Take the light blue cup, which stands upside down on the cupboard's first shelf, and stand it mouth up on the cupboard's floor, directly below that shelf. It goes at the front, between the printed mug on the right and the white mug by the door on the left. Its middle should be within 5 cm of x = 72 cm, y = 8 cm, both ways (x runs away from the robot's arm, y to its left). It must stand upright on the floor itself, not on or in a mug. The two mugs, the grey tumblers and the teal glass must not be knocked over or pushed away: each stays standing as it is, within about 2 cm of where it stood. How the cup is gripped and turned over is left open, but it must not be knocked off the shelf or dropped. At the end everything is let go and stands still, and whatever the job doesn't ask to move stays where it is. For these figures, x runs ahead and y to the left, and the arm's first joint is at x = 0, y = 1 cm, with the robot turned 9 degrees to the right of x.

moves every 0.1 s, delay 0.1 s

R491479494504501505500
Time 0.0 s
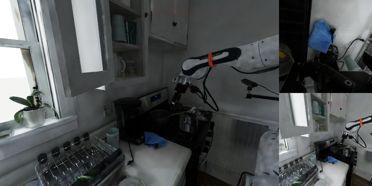C513 R556573432464593493456476413088e641502333

R483459488508502511500
R480447481510502514500
R483453482510502513500
R479457487510502512500
R478455485509502512500
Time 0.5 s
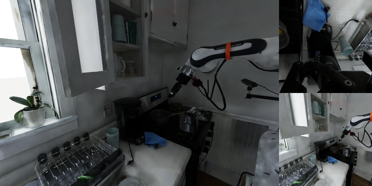C513 R547551426447584508458482411088e651505323

R480453484509502513500
R482453485510502513500
R480454485510502513500
R479454485509502512500
R480453485509502513500
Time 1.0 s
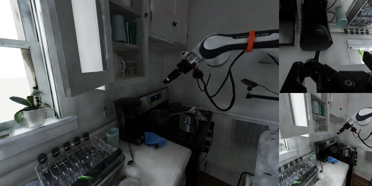C513 R537528420431569523458488410088e658509315

R481452485509502513500
R481453485509502513500
R480454485509502512500
R480453486510502512500
R480452485510501513500
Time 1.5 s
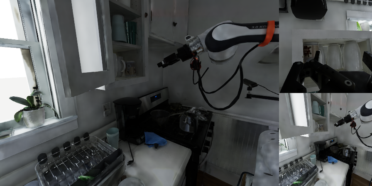C513 R526500411418544537457496410088e660511312

R480452486509501513500
R479452487509502513500
R487472493505502507500
R496494499
R503502504
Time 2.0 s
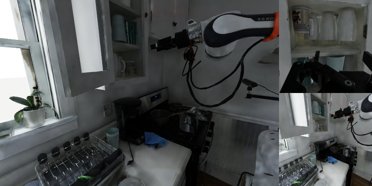C513 R517480405413522544455500411088e657509312

R502499500
R500499498
hold
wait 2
R483483505501499503500
R466466510503499506500
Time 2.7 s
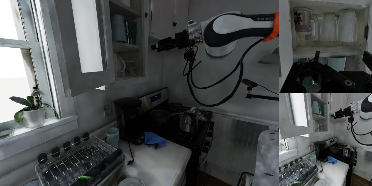C513 R517479405413522544455500411088e655509313

R453456515504500507500
R454459516504501507500
R459458512503501507500
R459458512503500507500
R458458514504500507500
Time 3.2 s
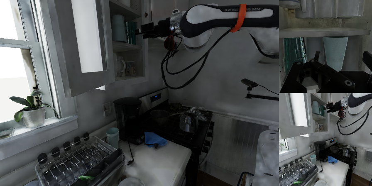C513 R496458411411508544456500410088e638502325

R457458515504500507500
R475475508502501504500
R492492503
R504501499
R502500498
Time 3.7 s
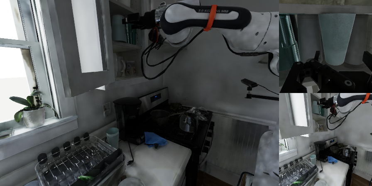C513 R482446416410500544456500410088e623501335

R499501502
R499501502
hold
hold
hold
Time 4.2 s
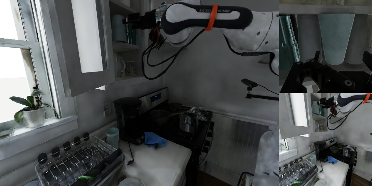C513 R483446415411500545455500411088e623501335

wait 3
R487500507
R474501514
R475501514
R479498512
R482497506
R484498506
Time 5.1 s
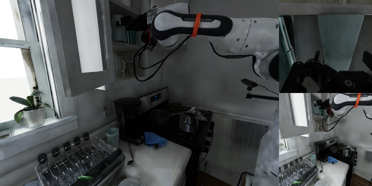C513 R473446420411500545455500411088e615502342

R485500509
R488498505
R491499502
R494500503
R495500501
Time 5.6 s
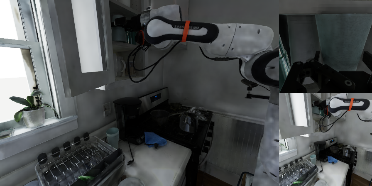C513 R467446424411500545455500411088e608504348

R496499500500499500460
R497500500500499500460
R499499499500500500460
R499500499500500499460
R499500499500500499460
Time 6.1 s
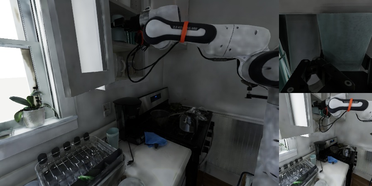C513 R465446425411500545455500411071e607505349

R499499500500500500460
R499492499500500500460
R499485500
R500488500
R500496501
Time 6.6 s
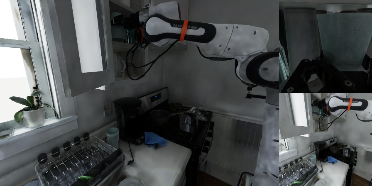C513 R465442424410500544456500410071e606505350

hold
hold
hold
hold
R514500493
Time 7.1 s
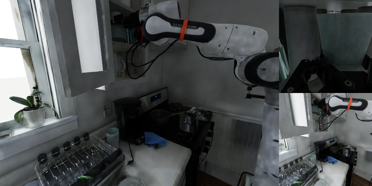C513 R465442425410500544456500410071e605506350

R527500486
R531501484
R529502485493499503490
R528504488487499506490
R524503489490500505490
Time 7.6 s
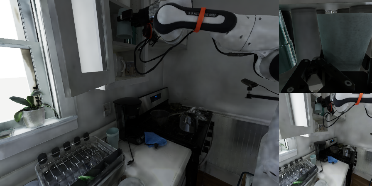C513 R477441418410500544456492411071e617502340

R522504486488500506490
R519507489484499508490
R518512494483499508490
R515513494482499508490
R508517499482499508490
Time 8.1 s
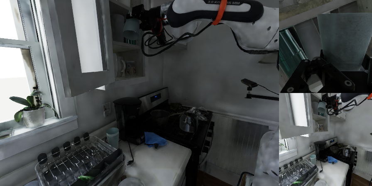C513 R488444413410500543460462417071e627501331

R506519503483499508490
R505520504483499508490
R505519504483500508490
R505519503483500508490
R504520504482499508490
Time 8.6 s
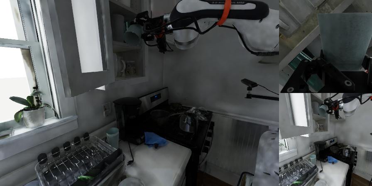C513 R491452415410500543468434432071e630501329

R505519504482499508490
R505518504483499508490
R505519504483499508490
R504520504483499508490
R505518505483499508490
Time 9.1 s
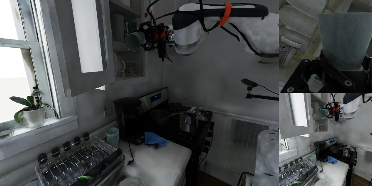C513 R493463418409500541483409462071e634501329

R505518504482499508490
R505518504482499508490
R505519504483500508490
R504519503483500508490
R504519504483499508490
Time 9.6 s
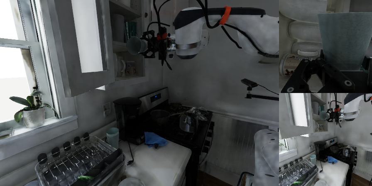C513 R496473421409500541498400495071e637501331

R505517504482499508490
R506517504483499508490
R504518502483499507490
R504519503482498508490
R504518504482499508490
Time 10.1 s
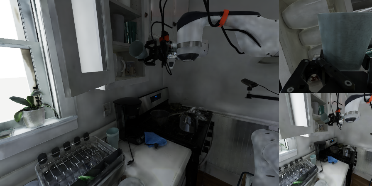C513 R498482424408500540513405529071e639501334

R504518503483499508490
R500517501483499507490
R498517501483498507490
R494515502483499507490
R490514503482499508490
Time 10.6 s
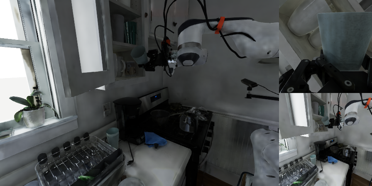C513 R499491426408500539523420556071e641502335

R484512504482499508490
R482509506482499508490
R480506508482500507490
R479505507483499507490
R479504507483499507490
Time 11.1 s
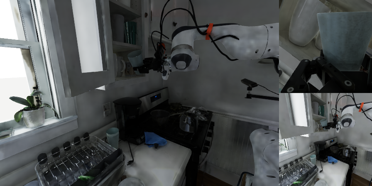C513 R491498429407500537533452581071e633501339

R480504508482499507490
R480503508482500507490
R479503506483500507490
R487502504490500504490
R490500504492499504490
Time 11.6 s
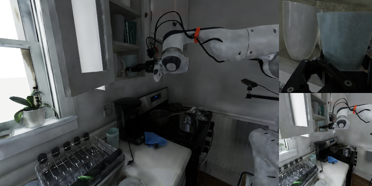C513 R480500433407501537536484592071e624501342

R491500503490499505490
R488502504490499504490
R490502503493500502490
R493500502
R495501502
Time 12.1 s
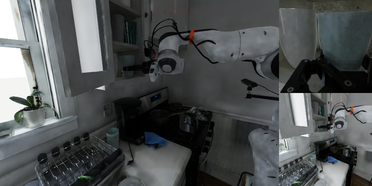C513 R476501434407500536536500593071e619502344

R494504502
R493503502
R494502502
R496500501
hold
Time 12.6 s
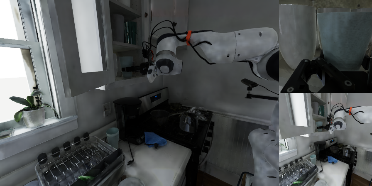C513 R474503435407501536536500593071e617502345

hold
hold
hold
hold
R500503500
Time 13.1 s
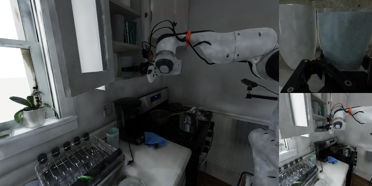C513 R473503435407501536536500593071e617502345

R500506501
R500505500
R500505500
R500508500
R500500500
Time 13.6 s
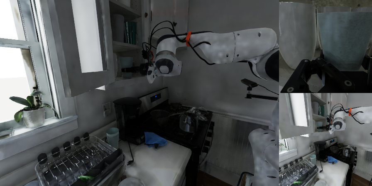C513 R473503435407500536536500593071e617502345

R500500500500500500490
hold
hold
hold
hold
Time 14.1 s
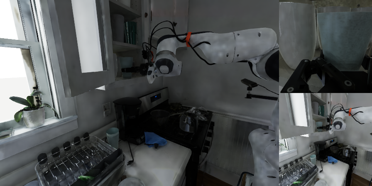C513 R473503435407499536536500593071e617502345

R500500500500500500518
R500500500500500500518
R502500499500500500518
R503500499500500500512
R517499493
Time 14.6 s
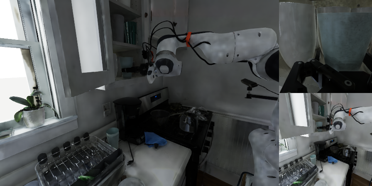C513 R474503436407499536536500593087e618502345

R529499488
R532498487
R525497490
R517499493
R514498493
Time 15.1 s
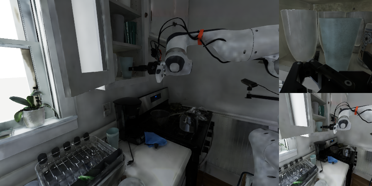C513 R485502432407499536536500593088e628501342

R514497493
R511499495
R508500496
R507500496
R507500496
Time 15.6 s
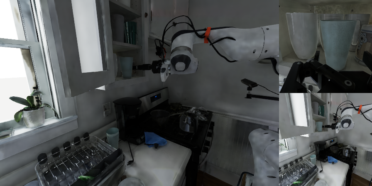C513 R491500429407499536536500593088e635501340

R507500496
R507499497
R505500497
R503501498
R501502499
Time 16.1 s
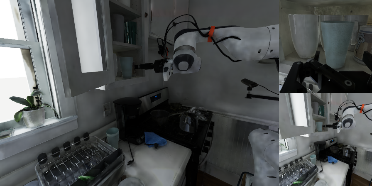C513 R494499428407499536536500593088e638501339

hold
hold
hold
hold
hold
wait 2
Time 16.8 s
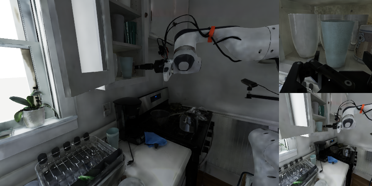C513 R494500428407499536536500593088e638501339

hold
hold
hold
hold
hold
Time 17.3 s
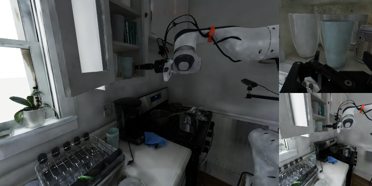C513 R494500428407499536536500593088e638501339

hold
hold
hold
hold
hold
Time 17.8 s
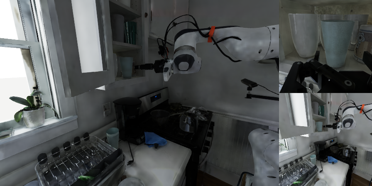C513 R494500428407499536536500593088e638501339

done
